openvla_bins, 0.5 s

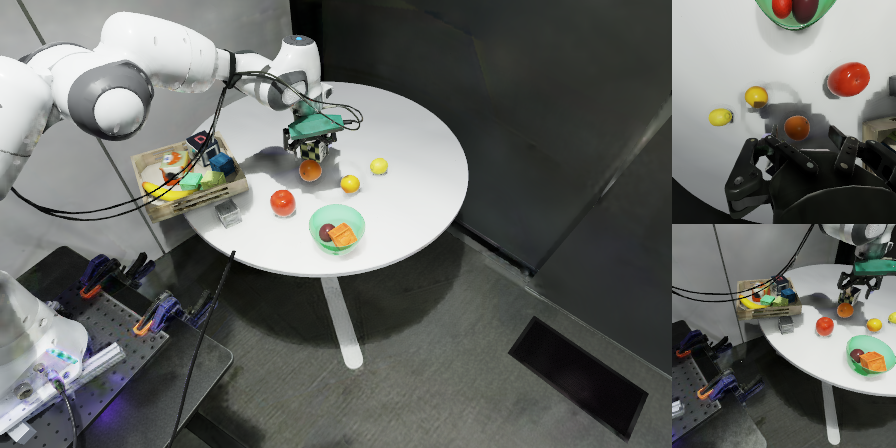R -72 -201 1130, 4 63 78, -97 20 -11, 88. Camera 853, 0 -66 -75

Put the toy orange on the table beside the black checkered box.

128 128 128 128 128 128 254
